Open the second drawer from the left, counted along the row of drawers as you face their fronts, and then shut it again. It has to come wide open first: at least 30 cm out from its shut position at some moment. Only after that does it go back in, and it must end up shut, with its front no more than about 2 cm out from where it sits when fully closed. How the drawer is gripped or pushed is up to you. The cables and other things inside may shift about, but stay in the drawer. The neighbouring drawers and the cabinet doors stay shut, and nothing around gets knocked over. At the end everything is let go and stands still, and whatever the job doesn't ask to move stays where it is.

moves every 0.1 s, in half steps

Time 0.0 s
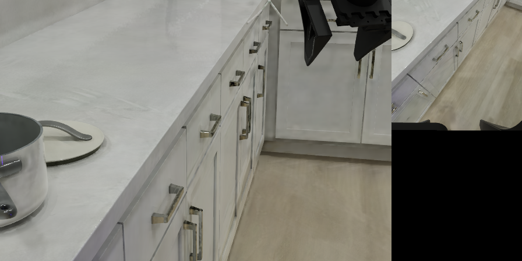C522 R552560464470567568592502539074

R494516514500502506500
R488534529497504511500
R484562541493508517500
R484598541483510518500
R486614536476510518500
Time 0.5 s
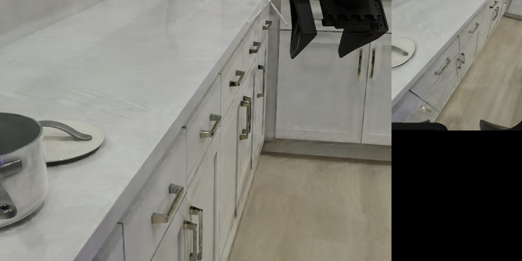C522 R549560472466558574593507537074

R486614534477510520494
R484606536480510523494
R484608535478510524500
R492594513478506515500
R492594513478506517500
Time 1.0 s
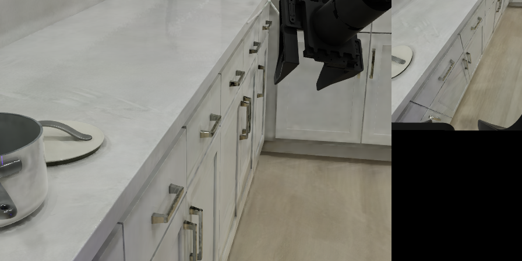C522 R544574483462556573592523531068

R489594525481508521500
R486606534480510523500
R495600510475508514500
R495600510476508516495
R490594522483508520495
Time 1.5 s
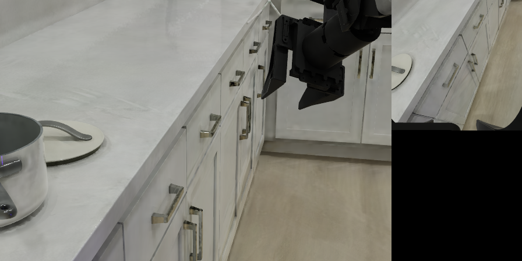C522 R539584493458551575590535527062

R487606533482510523500
R497600509475506514500
R495598510476508516500
R489584525483508520500
R485592538484510524500
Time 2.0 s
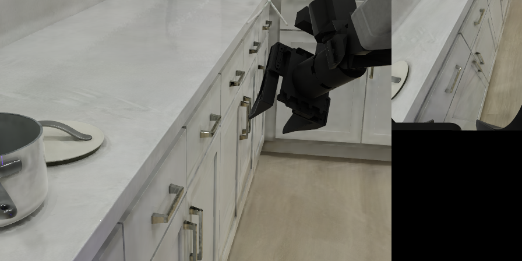C522 R535598500455549574586547521062

R493576523485508517500
R492568528485508519495
R485562540490510522495
R482576550489510525500
R491572526485508517500
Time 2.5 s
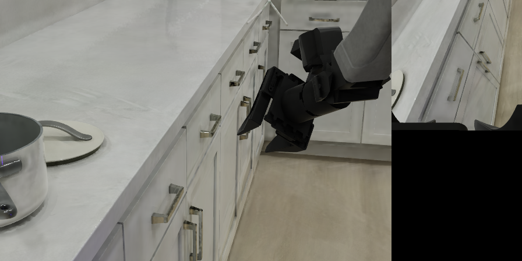C522 R531610509453546575580558515057

R493574523485508517500
R487568538490510522500
R482578550489510525500
R491574526485508517500
R490578522485508517500
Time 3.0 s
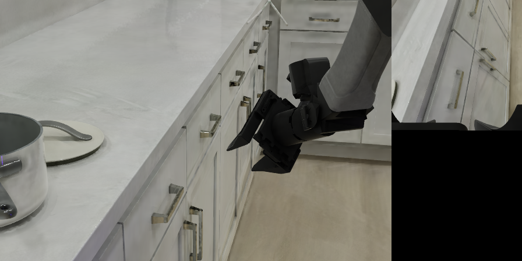C522 R527620516451542576574567510057

R486572534488510523500
R479580546489510525500
R486574523485508517500
R485580519485506517500
R477576528488508521500
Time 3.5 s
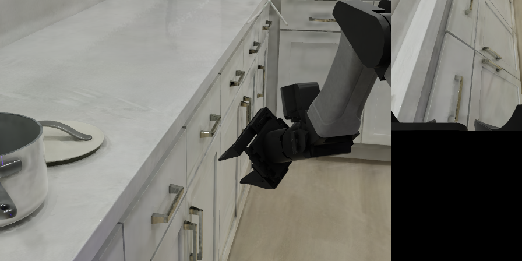C522 R522630526451537579564577504057

R468584537489508525500
R478578517487506519500
R477582514485506519500
R467580523488508521500
R460584532488508523500
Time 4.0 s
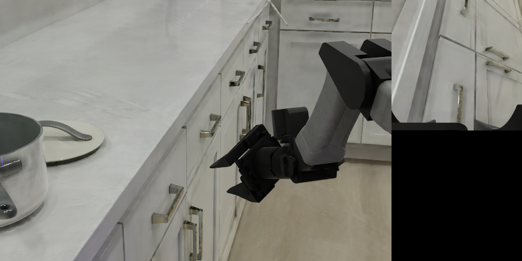C522 R517639536450531581553585500057

R468578512488506516500
R470578505486506515500
R473574507488508514500
R474570510487508512500
R476572503487508511500
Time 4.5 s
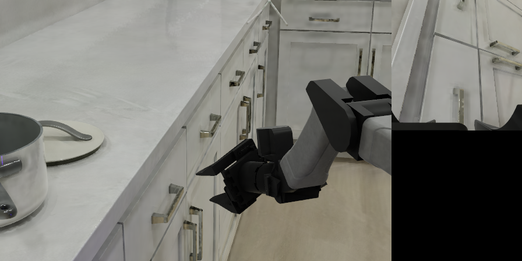C522 R510646541449526582543590498057

R482568497486506509500
R486564494487506506500
R487560492489504506500
R488558489489504504500
R488558487489504504500
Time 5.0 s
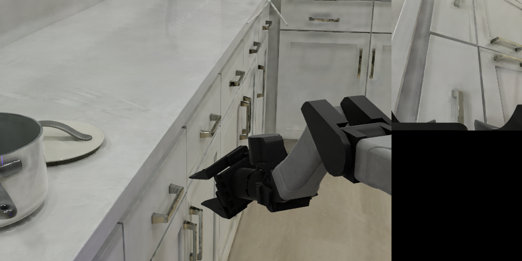C522 R507649543450525583538592496057

R488560487489504504500
R488560487490504503500
R493560483489502499500
R498558482489502497500
R501552483489502497500
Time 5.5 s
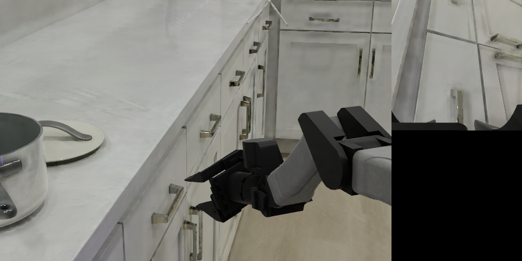C522 R504651544450524583536593495057

R501550483491502499500
R501550483491502499500
R503552482491502497500
R501546483491500497500
R500530487
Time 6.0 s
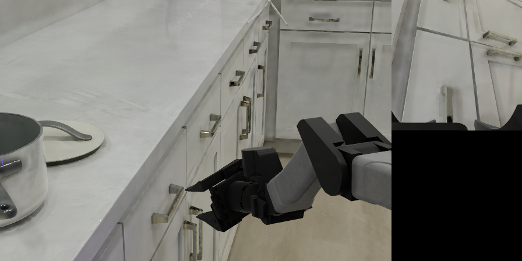C522 R505657542451528583537593491057

R501510496
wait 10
R501496502
R501496502
R501496502
hold
R501496502
hold
R481496491503498501500
R460496481503494501500
R460498481500494500500
R455498477500492500500
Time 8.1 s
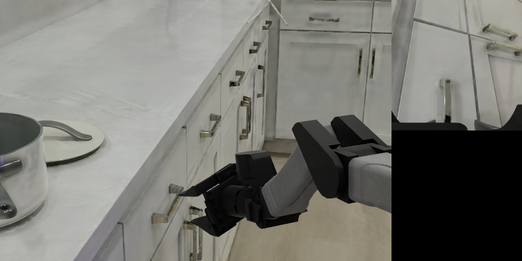C522 R500657539449528581537592491057

R459498477500492500500
R464498480500494500500
R469498482
R474498485500496500500
R477498486500496500484
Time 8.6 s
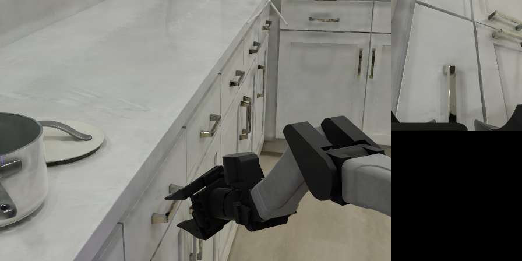C522 R494657536446528579537592493051

R482498489500496500484
R482498489
R479498488500496500505
R479498488
R482498491
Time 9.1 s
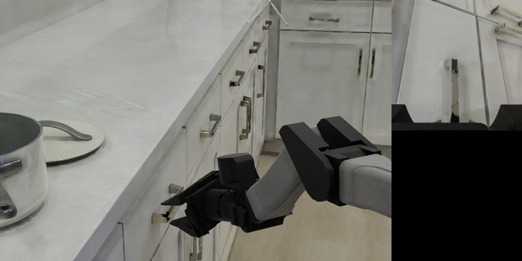C522 R491657534445528578538592493040

R489498493
R492498496
R495498497
R495498497
R495498497
R495498497
R495498497
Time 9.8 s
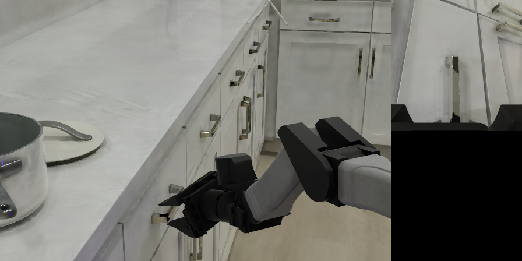C522 R490657534444528578538592493040

hold
hold
hold
hold
R503498501500500500460
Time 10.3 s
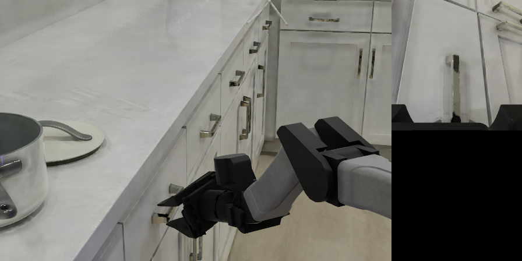C522 R490657534444528578538592493033

R503498501500500500460
R502498499500500500475
R503498501501500502489
R503498501501500502489
R503498501500500500489
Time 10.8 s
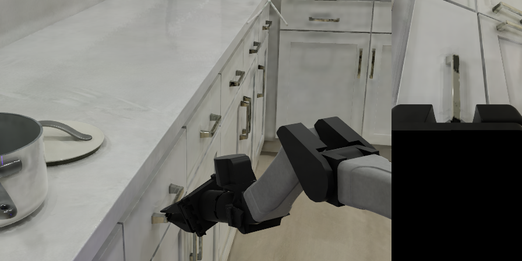C522 R490658534444528578538592494012

R512496498
R522492495
R543492489
R562494483497494503490
R576494480497492505490
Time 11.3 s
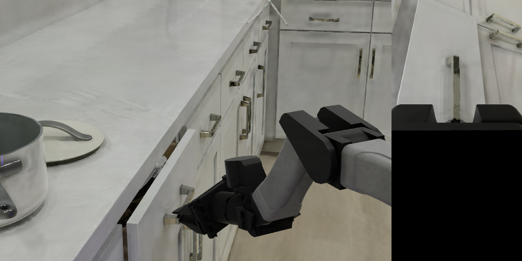C522 R498657532448528581539592494012

R581494478495490506490
R581494478495490506490
R581494478495492504490
R583494478497492503490
R585494477497492505490
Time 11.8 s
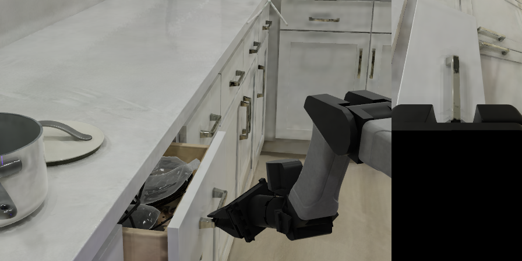C522 R513657529448528580539592493012

R587494477497490505490
R589492476497490505490
R589492476497492505490
R591492475497492505490
R591492475497492505490
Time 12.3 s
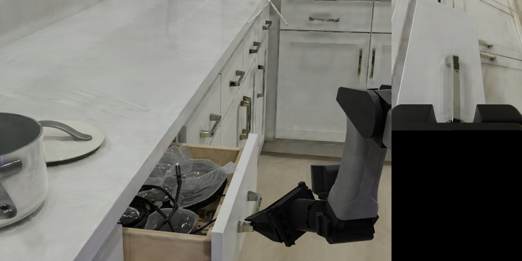C522 R531658525447528580539592493012

R591492475497492505490
R591492477499492504490
R593492477499492504490
R593492477499492504490
R595492476499492504490
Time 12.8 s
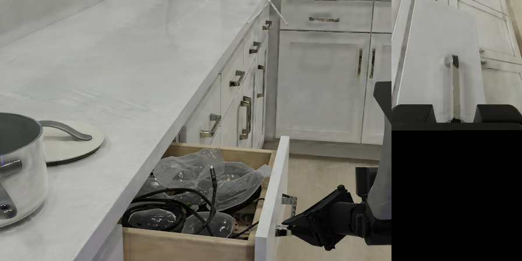C522 R549658520446529579538592492012

R595492476501494504490
R588492479501494504490
R568492483501494504490
R556490484501494504490
R546490487
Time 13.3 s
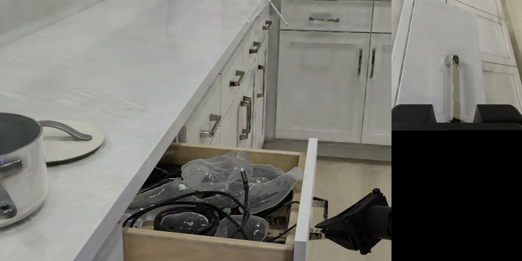C522 R563658517445528579537593493012

R541490489
R537490490
R535490491
R531490492
R531490492
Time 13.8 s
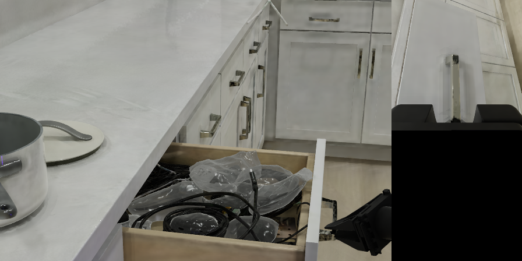C522 R567658516445528579537593493012

R533490492
R535490491
R535490491
R531490492
R525490492
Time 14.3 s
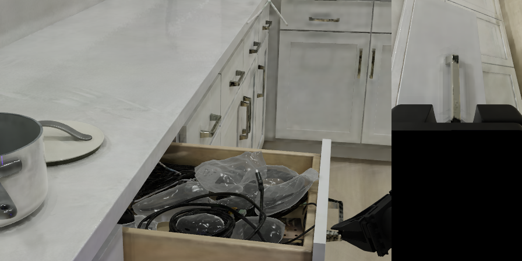C522 R570658516445528578537593493012

R519490494
R517490495
R515490495
R515490495
R515490495
R515490495
R513490496
R511490496
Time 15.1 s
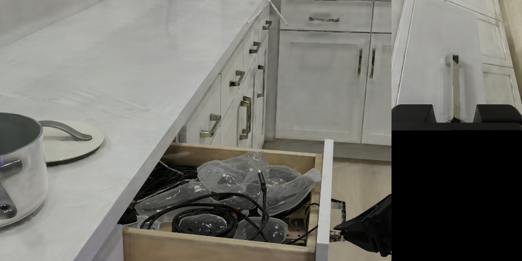C522 R571658516445528579537593493012

R510490497
R508490498
R506490498
R506490498
R504490499
R490490501
R476490503
R448490508
R421490515
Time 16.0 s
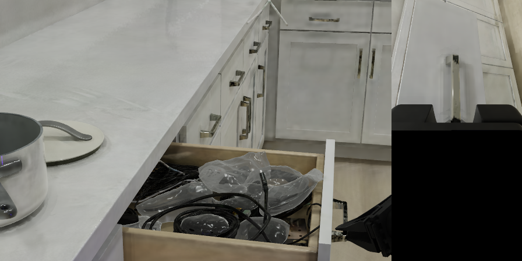C522 R572658515445528579538592493012

R427490515
R402490521
R381490523
R368488527499496504490
R392488522500496506490
